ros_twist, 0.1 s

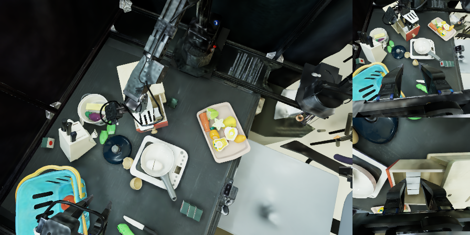R 65 -128 63, 4 -1 -100, 63 -78 3, 36. L 34 159 213, 7 -70 -71, -99 -11 1, 42. Camera -108 -1 700, 11 -24 -96, -91 -41 0

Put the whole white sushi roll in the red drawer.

right_twist: {linear: {x: 0.005, y: 0.000, z: 0.007}, angular: {x: 0.00, y: 0.00, z: 0.00}}
right_gripper: {position: 0.023}
left_twist: {linear: {x: 0.000, y: 0.000, z: 0.000}, angular: {x: 0.00, y: 0.00, z: 0.00}}
left_gripper: {position: 0.042}
